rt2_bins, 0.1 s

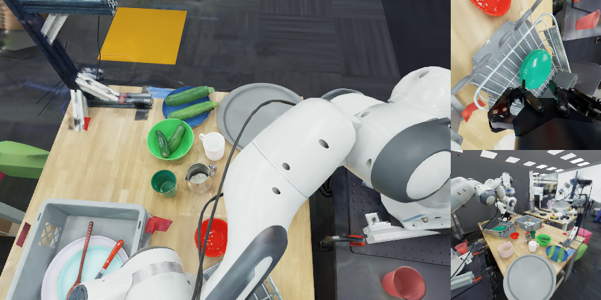R 506 404 165, -53 9 -84, -83 14 54, 65. Camera 480 323 909, 6 -45 -89, -99 -14 0

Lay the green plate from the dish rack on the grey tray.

0 127 129 121 128 128 128 67
